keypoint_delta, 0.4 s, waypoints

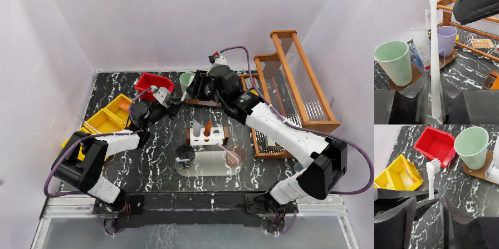R 11 562 491, -49 36 79, 83 46 31, 35. L -36 642 495, 77 -9 63, 63 0 -77, 10. Camera 849, -2 86 51, 100 2 0

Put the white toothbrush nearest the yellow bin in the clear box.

R497501505503503502496499499 L499499500492501510504501494
